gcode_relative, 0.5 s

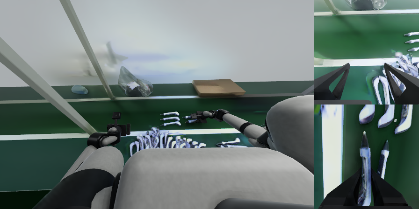R 506 -277 35, 16 34 -93, 97 11 21, 23. L 381 293 165, 70 1 -71, 1 -100 -1, 89. Base. Camera 65 58 701, 70 0 -71, -1 -100 -1

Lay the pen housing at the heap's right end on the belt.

T1 G91 G1 X1.0 Y-1.4 Z-15.6 A-0.3 B0.6 C0.0 S18.0
